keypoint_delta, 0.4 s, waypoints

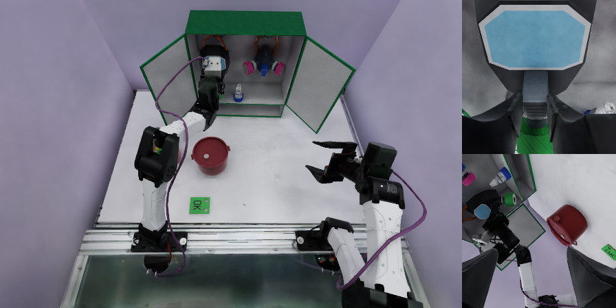R 275 620 346, -35 57 74, -15 75 -64, 81. L -73 613 713, 1 -2 100, 100 2 -1, 26. Camera 850, 0 87 49, 100 0 0

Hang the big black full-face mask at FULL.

R500500500 L504485503478489499529491499
